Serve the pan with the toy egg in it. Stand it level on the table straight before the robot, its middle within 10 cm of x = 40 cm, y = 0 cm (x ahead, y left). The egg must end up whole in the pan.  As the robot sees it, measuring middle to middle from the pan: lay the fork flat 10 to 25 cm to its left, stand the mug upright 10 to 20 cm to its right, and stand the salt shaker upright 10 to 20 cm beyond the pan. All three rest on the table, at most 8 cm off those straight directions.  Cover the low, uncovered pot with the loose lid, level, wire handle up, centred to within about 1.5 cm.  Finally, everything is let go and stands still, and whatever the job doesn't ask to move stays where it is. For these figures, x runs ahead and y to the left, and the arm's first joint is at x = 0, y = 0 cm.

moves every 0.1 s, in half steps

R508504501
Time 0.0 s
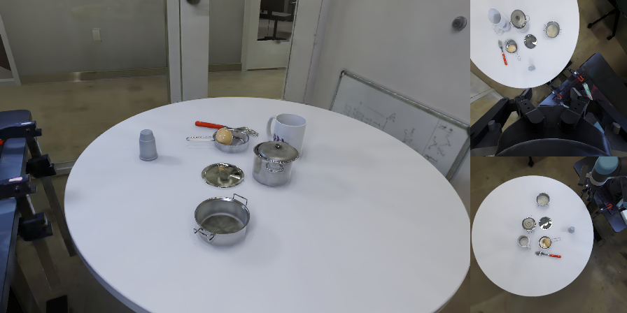C530 R436503393499600500466500406085

R531514509500494500500
R564532521500490500500
R597556536500482500500
R621582550500480500500
R632608567500474500500
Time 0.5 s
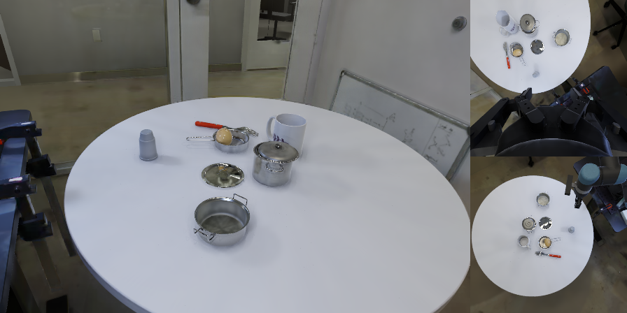C530 R454514400500600500476500403085

R635634583500474500500
R627658598500470500500
R613680609500470502500
R590694615500470502500
R566702615500472502500
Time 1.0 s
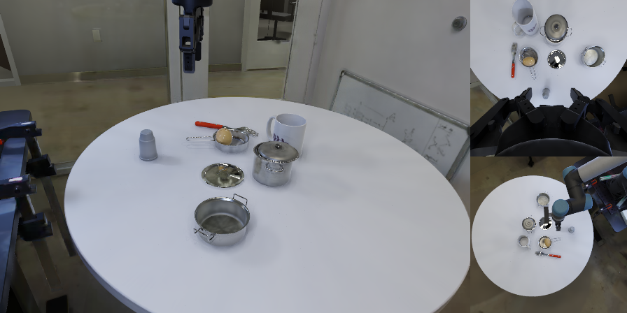C530 R481552422500600500498500400085

R541700609500472500500
R520686597500476500500
R505660580500480500500
R493624561500484500500
R491578537500490500500
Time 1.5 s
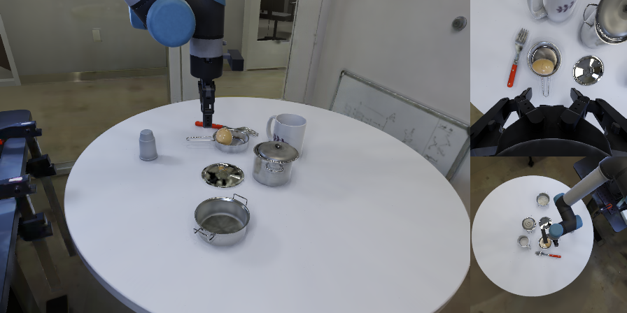C530 R485587441501600501515500401085

R493536517
R496512504
R498504500
R496504500
R496504500
R496504500
R496504500
R496502500
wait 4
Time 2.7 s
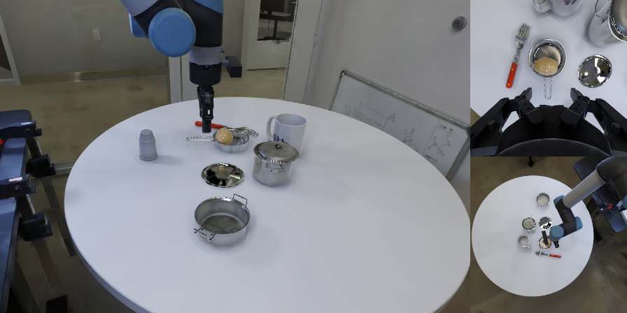C530 R484590442500600500516500401085

R498512504500498502466
R497522510500498500466
R497524512500498500468
R501524508500500500483
R502528502
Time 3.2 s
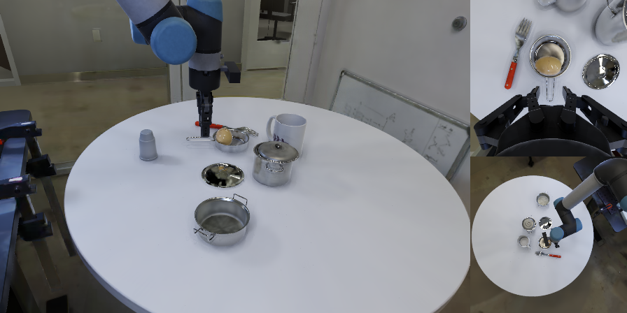C530 R483595444500600500517500401051

R502532500
R502532500
R502526498
R502520498
R502514500
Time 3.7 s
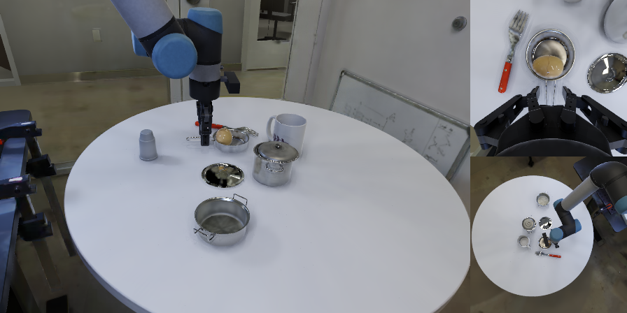C530 R483601444500600500517501401051

R502510500500500500460
R504506500500500498460
R504500500500500498460
R504500500500500498466
R502500498500500500481
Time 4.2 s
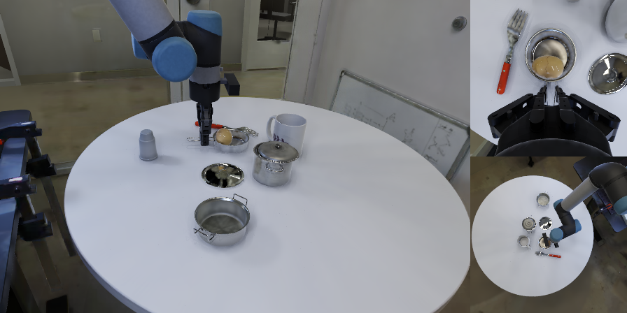C530 R484602444500600500517500401019

R502500498500500500481
R500500500500500500481
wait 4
R502484498
R502468498
R491428489
R482400479
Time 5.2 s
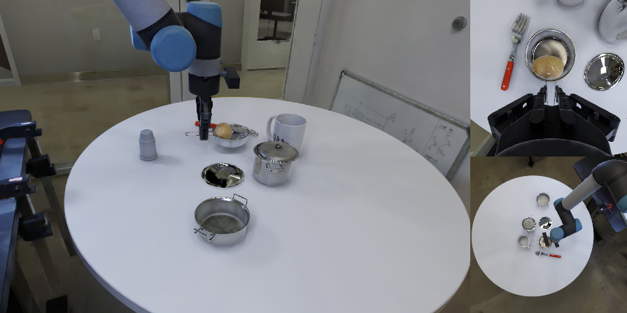C530 R483597444500600500517500401019

R465384461
R456394450
R443406437
R438412433
R458444455
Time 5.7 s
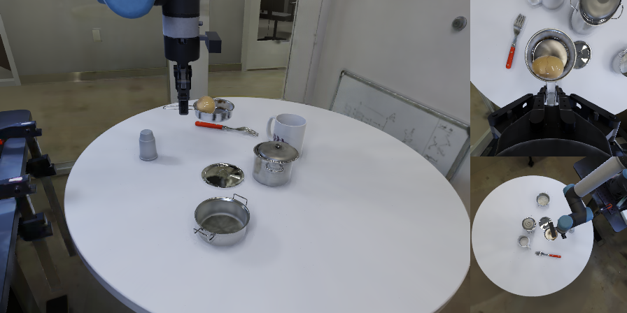C530 R471574431500600500517500401019

R482472479
R502496498
R502496498
R502496500
R502496500
R502496500
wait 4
R493512483
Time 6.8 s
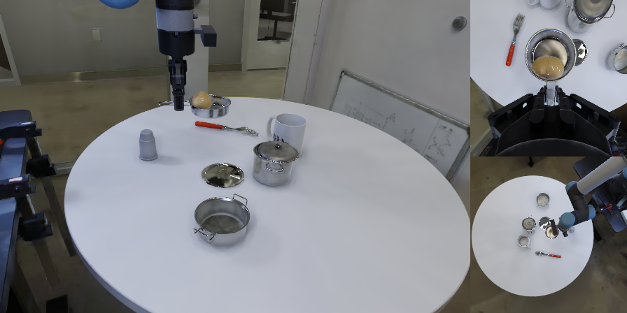C530 R470572430500600500517500401019

R467542443
R429578394
R388594365
R366588365
R368564391
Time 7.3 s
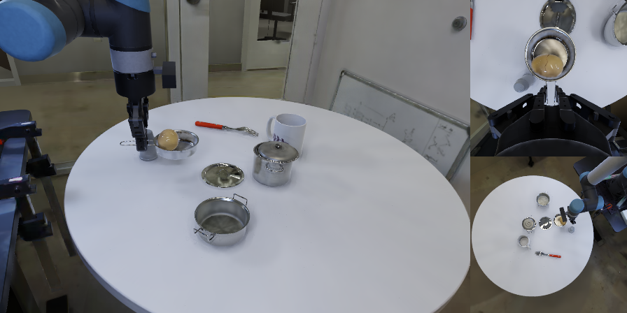C530 R450588406500600500517500401019

R404538432
R451516472
R487504493
hold
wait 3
R498514500
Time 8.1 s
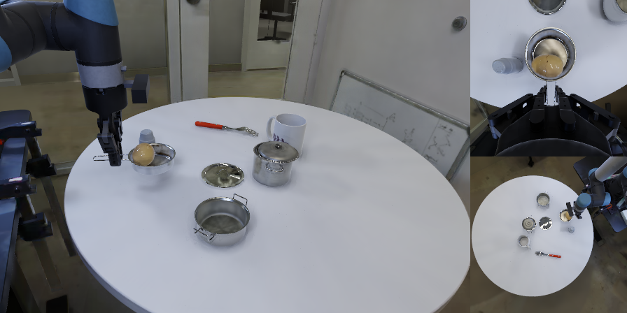C530 R441591399500600500517500401019

R498526500
R498534500
R498534500
R496536500
R496526500
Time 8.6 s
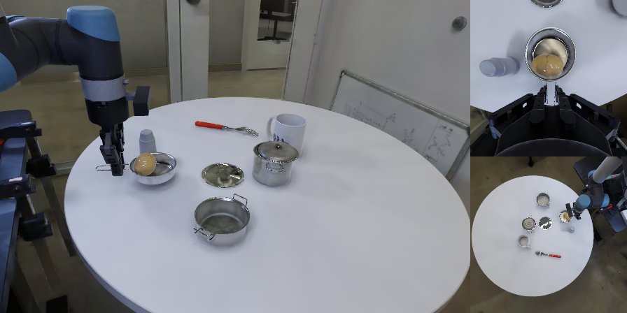C530 R441598399501600500517500401019

R496518500
R496514500
R498514500
R498512500
R498506500500502502532
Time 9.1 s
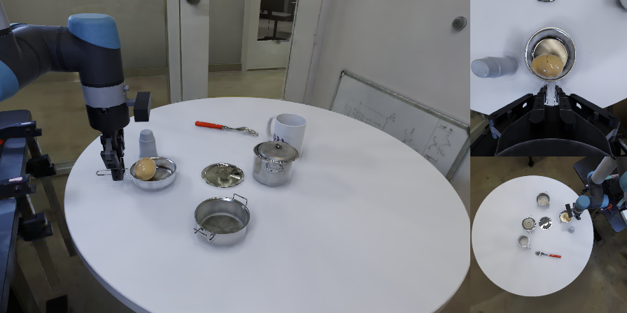C530 R441600399501600500517500401019

R498504500500502502532
R498498500500500500532
R500496500500500500523
R500478500500500500511
R500464500
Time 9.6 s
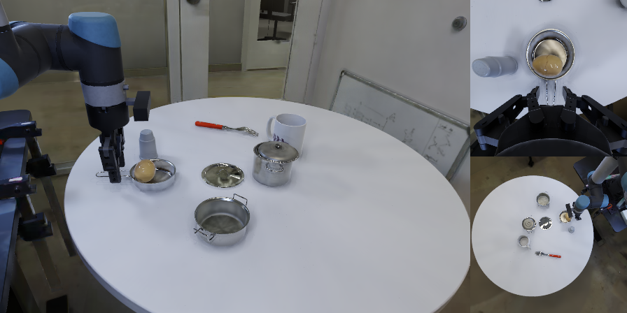C530 R441599399500600500516500401051

R508438501
R514424503
R531414507
R539418509
R531450507
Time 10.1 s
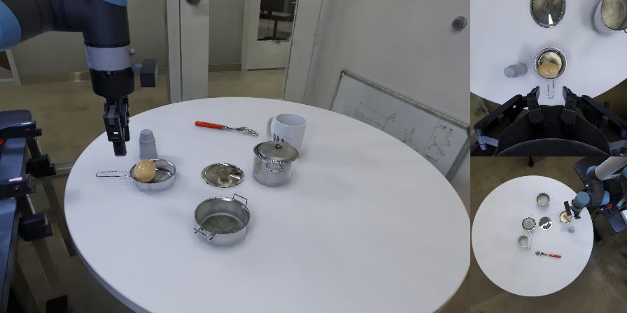C530 R446582400500600500516500401051

R512478503
hold
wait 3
R514502505
R555508509500494500500
R610518517500490500500
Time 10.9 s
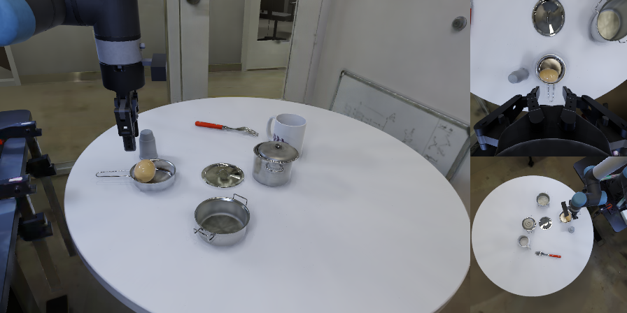C530 R453581401500600500518500402051

R655532525500484500500
R677548533500484500500
R680562537500482500500
R664570537500482502500
R629568531500484502500
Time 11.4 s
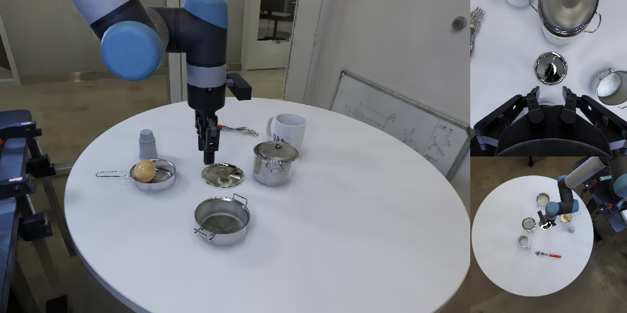C530 R490593409500600501530500405051

R582550521500490502500
R535526511
R508508503
R498504502
R498504502
hold
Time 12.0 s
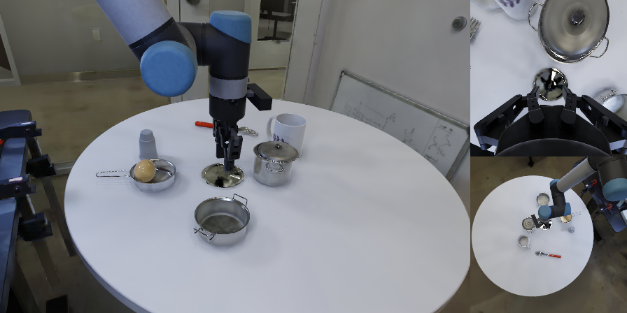C530 R498597410500600501533501406051

hold
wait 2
R498512500
R498524500
R498522500
R498516500
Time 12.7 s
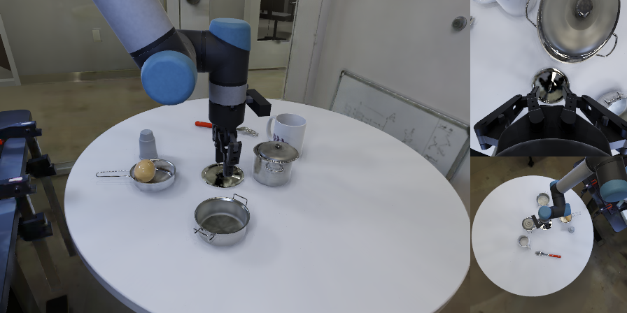C530 R497600411500600501533501406051

R498512500
R498510500500500500460
R498506500500500500460
R498500500500500500460
R498500500500500500466
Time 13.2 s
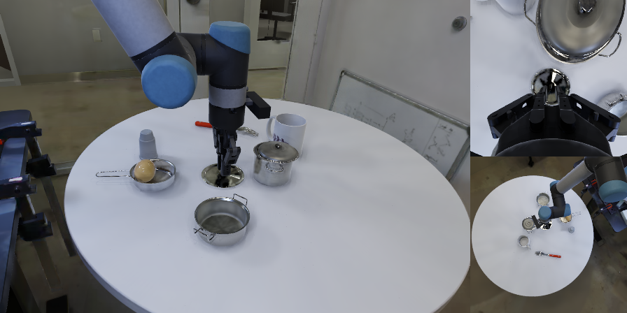C530 R498602411500600501533501406014

R498500500500500500481
R498500500500500500491
hold
hold
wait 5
R500484500
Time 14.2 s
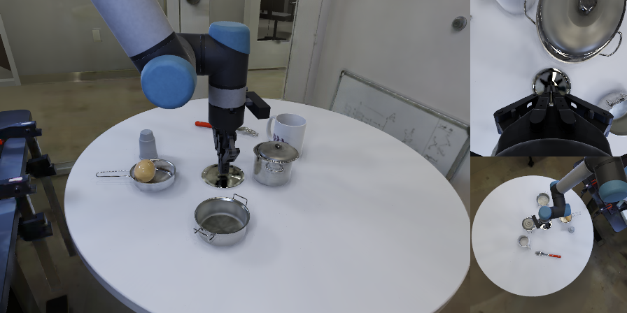C530 R497602411500600501533501406003

R500468500
R500432500
R502410500
R502392500
R504392500
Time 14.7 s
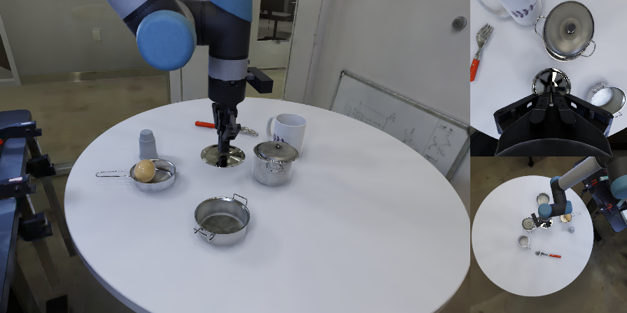C530 R497588411499600500533501406003

R504428500
R506464501
R504494502
R504496500
R504496500
R504496500
R504496500
R502498500
R502498500
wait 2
R506504471
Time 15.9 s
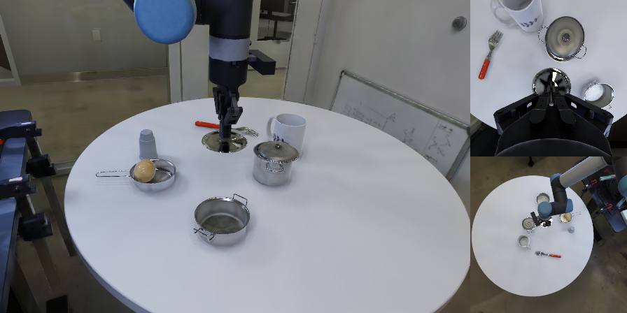C530 R497579410500600501533501406003

R514518406
R520534326
R509546276
R494546282
R485536343
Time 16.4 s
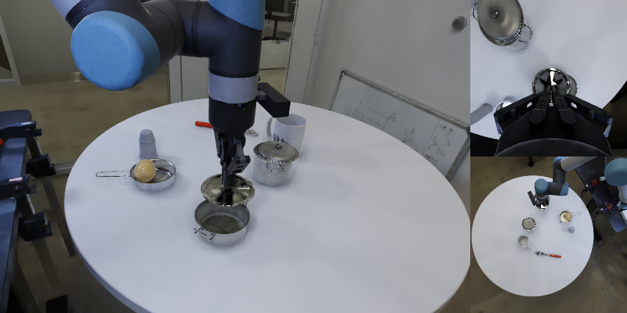C530 R500585376500600501533500406003

R488520425
R492510481
R496508498
R496508498
R496508500
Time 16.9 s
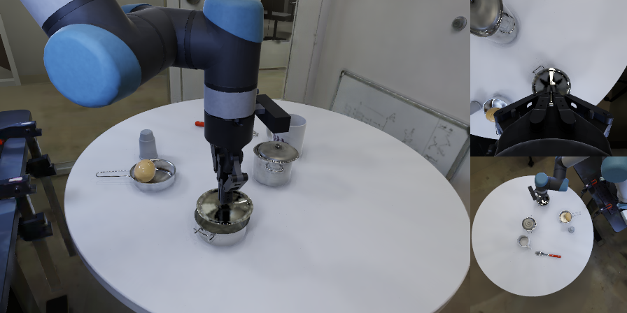C530 R499587366500600501533501406003

R496504500
hold
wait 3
R500510500
R500522500
R500526500
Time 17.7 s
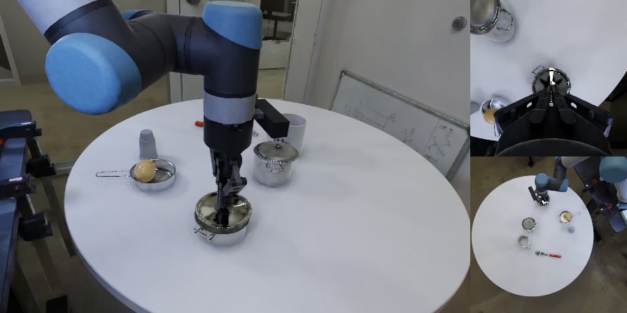C530 R498590366500600501533501406003

R500522500
R500512500
R498508500
R498502500500500500540
R500502500500500500540
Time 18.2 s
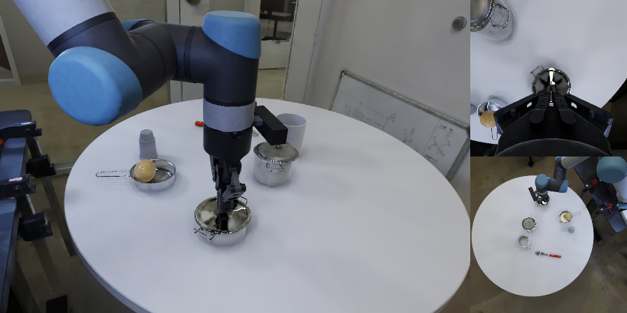C530 R498592366500600501533501406010

R500498500500500500540
R500494500500500500535
R500476500500500500523
R502462500500500500511
R513422515
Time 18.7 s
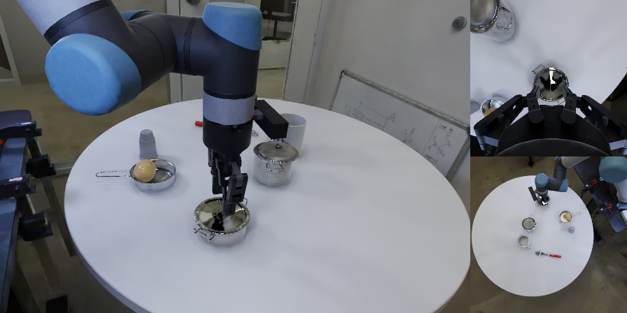C530 R498588367499600501533501406051

R525396532
R543384561
R552396576
R539436557
R518468525
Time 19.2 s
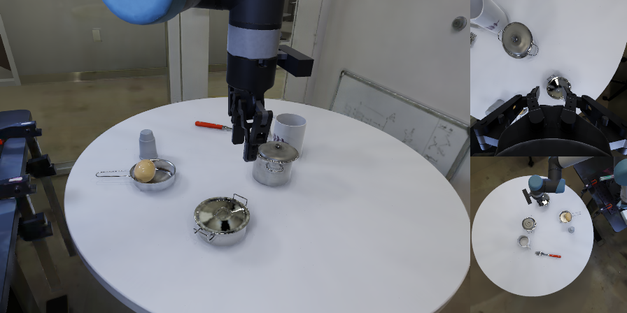C530 R506569378499600501533501406051

R502494502
R502492502
R502492502
R502494502
R502496500
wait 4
R513500509
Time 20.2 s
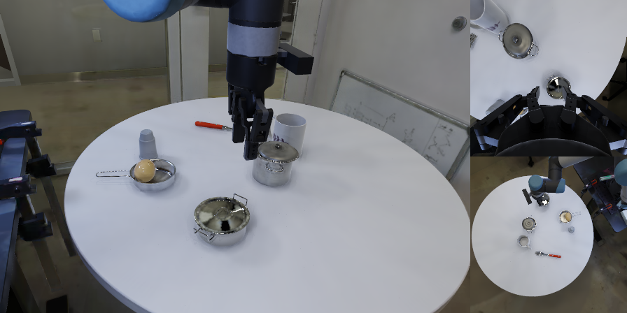C530 R506568378500600501533501406051

R541500537
R581504576
R610512617
R623522650
R619528675
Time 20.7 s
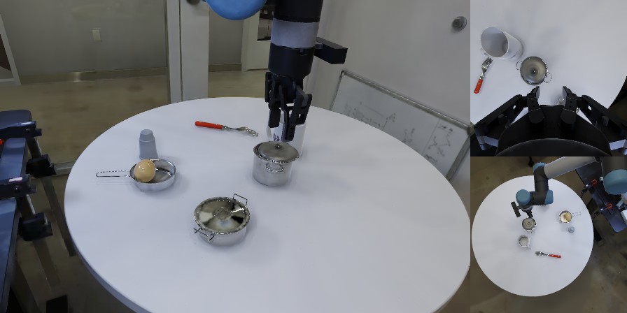C530 R524569396500600501533500406051

R602534686
R579536676
R551536650
R528528598
R508520546
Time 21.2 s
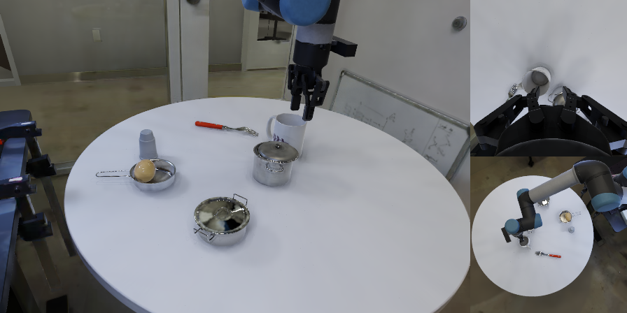C530 R541574432500600501533501406051

R499514510
R496512500
R498510500
R498510500
R498506500
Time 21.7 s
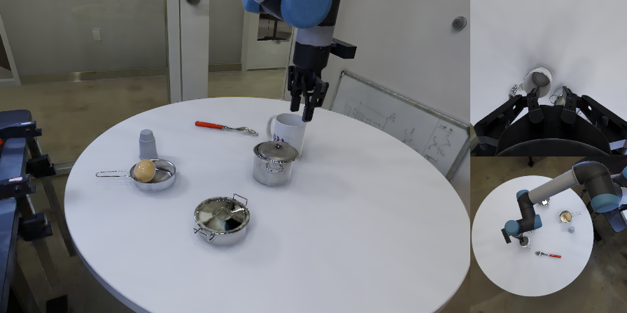C530 R542575433500600501533501406051

R498504500
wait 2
R500514500
R502526500
R502534500
R502534500
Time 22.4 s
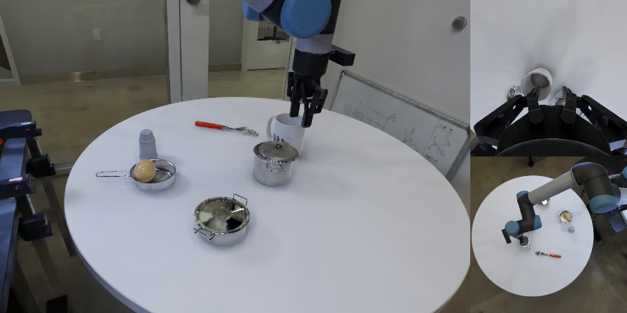C530 R542579433500600501533501406051

R502534500
R502536500
R502528498
R500520498
R500516498
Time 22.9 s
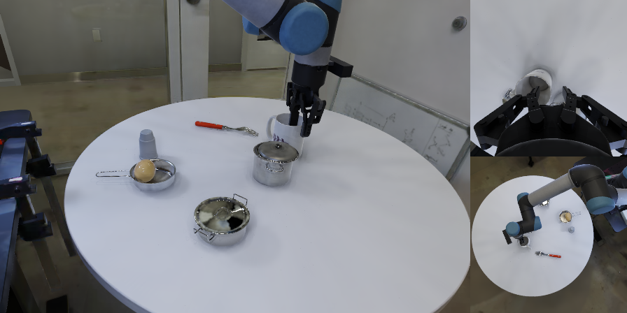C530 R542585433500600501533501406051

R500512498500500500460
R500506498500500500460
R500502498500500500460
R500502498500500500466
R500500498500500500481
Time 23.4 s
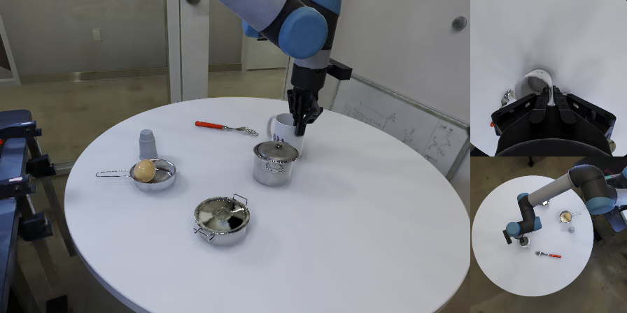C530 R542586433500600501533501406007

R500500498500500500491
R500500498500500500495
R500500498500500500495
R500500498500500500495
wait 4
R500484498
R500468498
R500424498
R502388500
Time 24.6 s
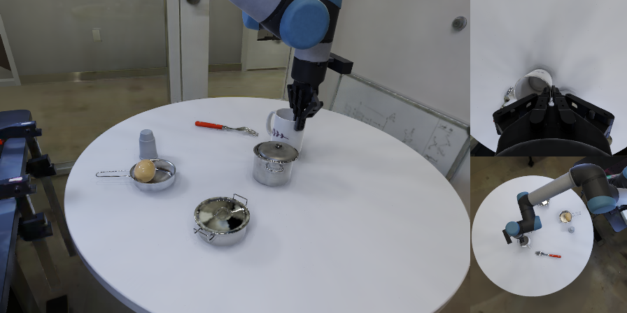C530 R541580433499600500533501406005

R506362500
R506360500
R506360500
R506358500
R506404500
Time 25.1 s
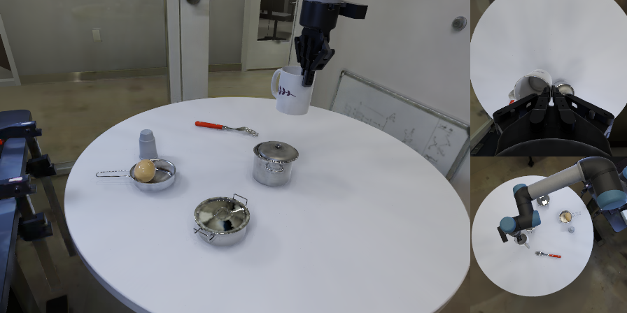C530 R542553433499600500533501406005

R506448500
R504484500
R504486500
R504486500
R504486500
R502490500
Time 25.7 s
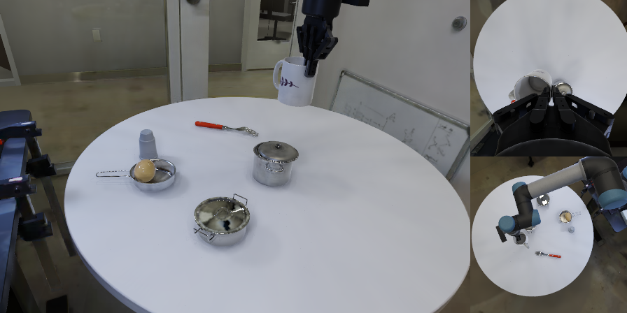C530 R542549433499600501533501406005

R500494500
R500496500
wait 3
R499500490
R495504466
R486510433
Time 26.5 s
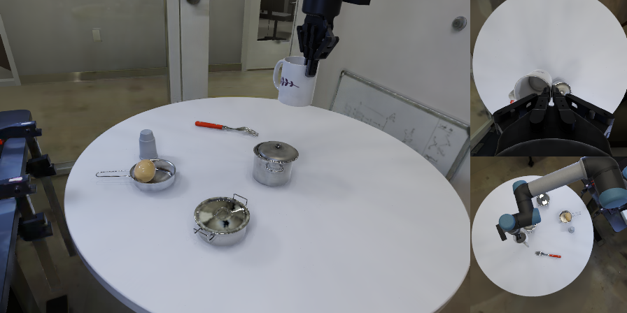C530 R542549430500600501533501406005

R475518398
R461522371
R445528348
R426530336
R408534331
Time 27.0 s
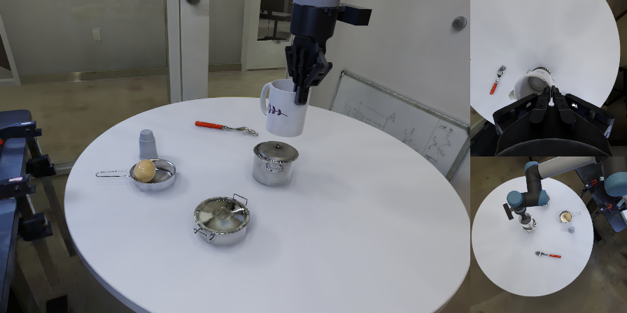C530 R530555399500600501533501406005

R388538335
R373540344
R358542357
R351542376
R351542398
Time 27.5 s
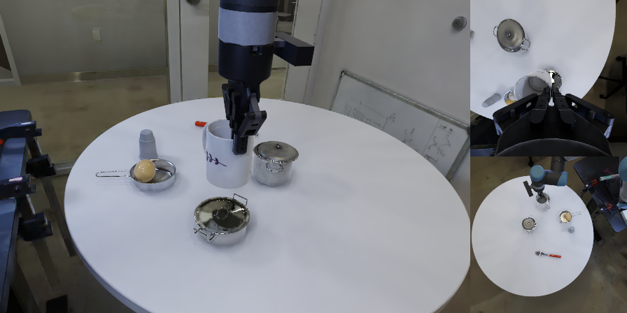C530 R503563368500600501533501406005

R359538419
R370534439
R390528455
R415522471
R449514484
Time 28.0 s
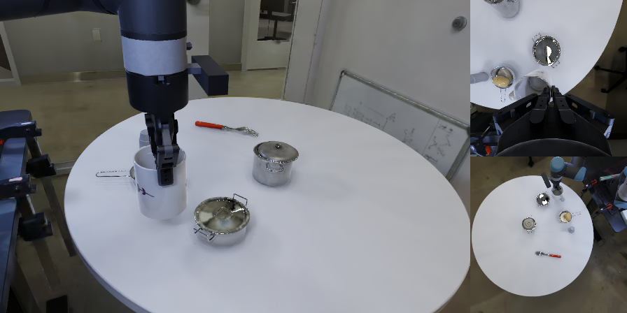C530 R475570355500600501533501406005

R475508494
R494504499
hold
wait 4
R498514500
R498526500
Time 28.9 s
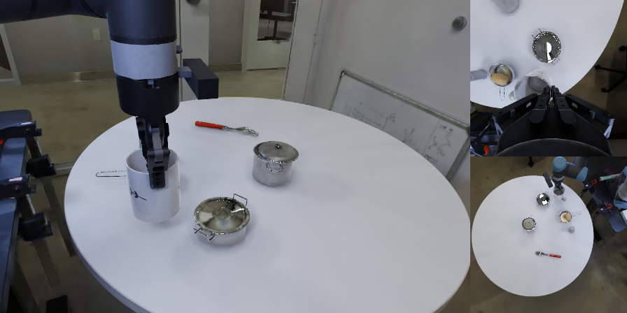C530 R473571354500600501533501406005

R498536500
R500536500
R500526500
R500526500
R498528500
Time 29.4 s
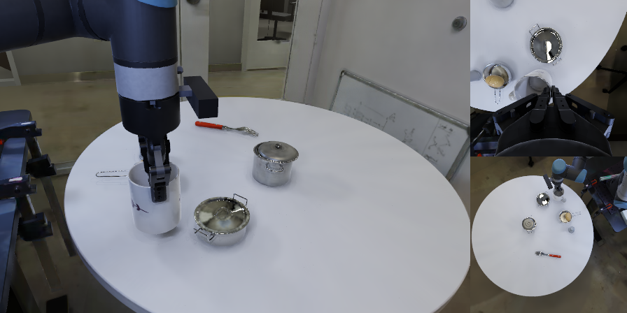C530 R473578354500600501533500406005

R498536500
R498536500
R498526500
R498520500
R498516500
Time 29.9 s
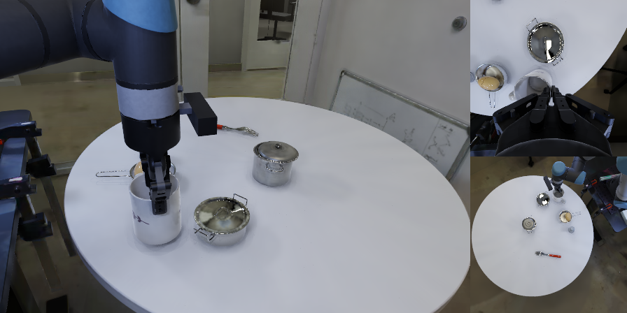C530 R473584354500600501533500406005

R498514500
R498510500
R500504500500500500540
R500504500500500500540
R500500502500500500540
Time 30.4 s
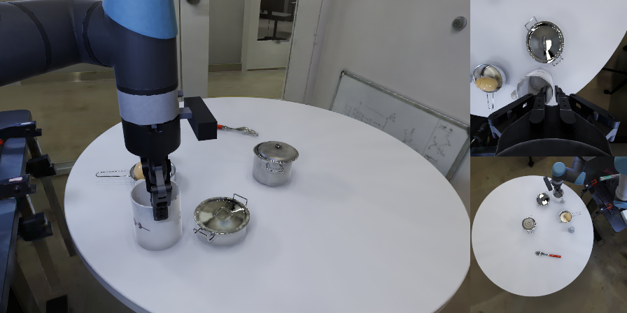C530 R473585354500600500533500406024

R498498502500500502533
R498476502500500502521
R500456500500500500509
R496430522500500498521
R490422543500500498521
